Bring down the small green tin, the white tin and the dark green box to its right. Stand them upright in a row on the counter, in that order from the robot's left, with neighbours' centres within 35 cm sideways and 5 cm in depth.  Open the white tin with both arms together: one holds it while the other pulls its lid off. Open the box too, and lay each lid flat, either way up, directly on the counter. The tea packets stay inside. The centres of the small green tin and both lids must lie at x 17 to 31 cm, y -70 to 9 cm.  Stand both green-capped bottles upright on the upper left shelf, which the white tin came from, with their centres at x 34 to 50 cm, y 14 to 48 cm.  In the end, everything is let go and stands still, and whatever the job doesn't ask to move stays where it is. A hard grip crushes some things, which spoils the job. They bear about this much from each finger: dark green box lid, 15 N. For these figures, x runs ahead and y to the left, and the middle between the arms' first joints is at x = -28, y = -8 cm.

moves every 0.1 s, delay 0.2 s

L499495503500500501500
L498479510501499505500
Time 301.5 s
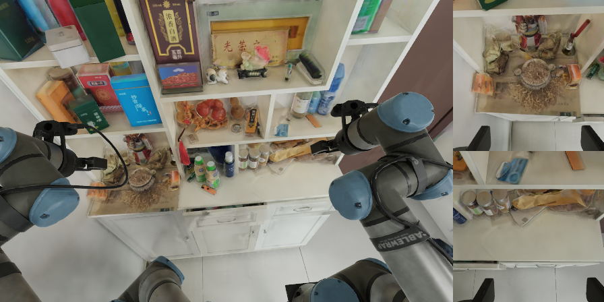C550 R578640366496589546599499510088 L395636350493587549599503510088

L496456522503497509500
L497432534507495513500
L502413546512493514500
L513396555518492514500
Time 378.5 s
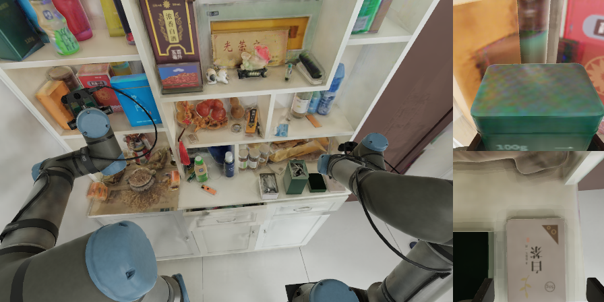C550 R630729398500598517600500502088 L368637414445547569579500562087

L500500500500500500474
L500500500500500500474
L500500500500500500474
hold
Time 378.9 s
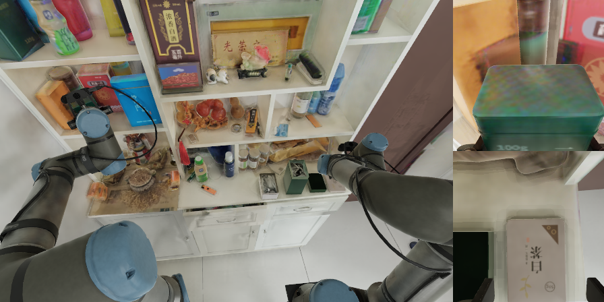C550 R630729398500598517600500502088 L368637414445547569579500562080

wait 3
L500495499
L500490497
L500490492
L501491488
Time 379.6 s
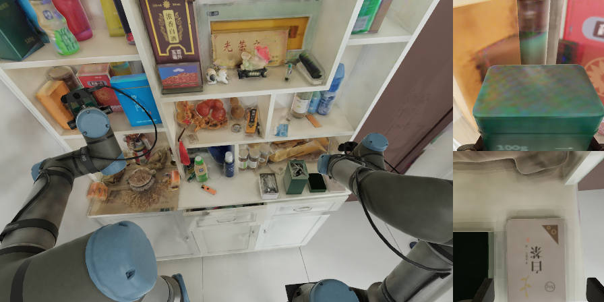C550 R630729398500598517600500502088 L368637414446547569579500562080

L501496484
L501497484
L501498484
L501498484
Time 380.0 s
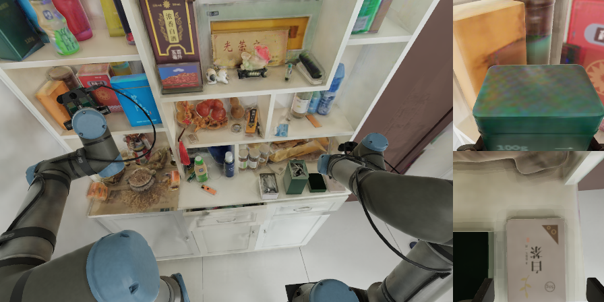C550 R630729398500598517600500502088 L368634410446547569579500562080

L501498484
L501498484
L501498484
L501499485
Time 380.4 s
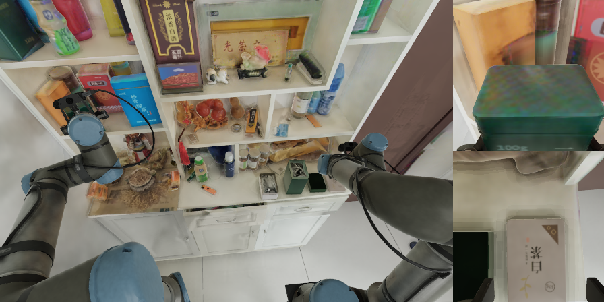C550 R630729398500598517600500502088 L369634404446547569579500562080

L501499489
L501498491
L501498491
L501498490
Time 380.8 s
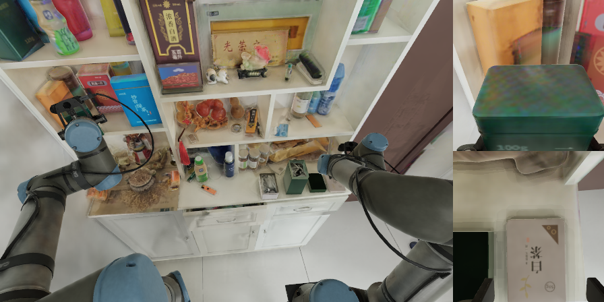C550 R630729398500598517600500502088 L369634399446547569579500562080

L501497491
L500495491
L500495492
L500495493
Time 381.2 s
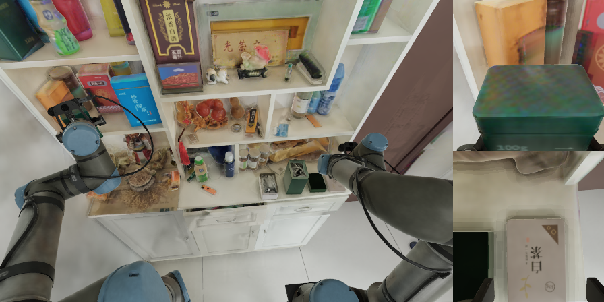C550 R630729398500598517600500502088 L369634396446547569579500562080

L501497496
L501493494
L501491491
L501488490
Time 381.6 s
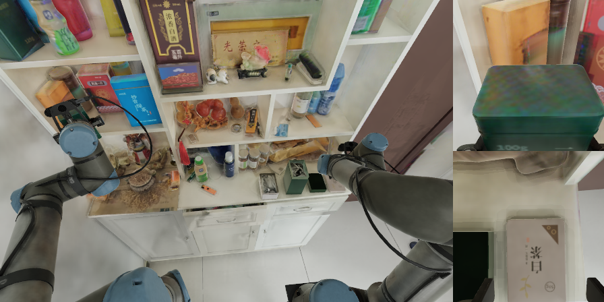C550 R630729398500598517600500502088 L369632394446547569579500562080

L500489491
L500493495
L500495497
L500497500
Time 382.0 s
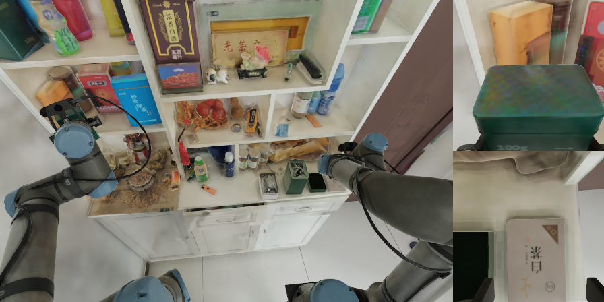C550 R630729398500598517600500502088 L370629391446547569579500562080

L500497500
L500497500
hold
hold
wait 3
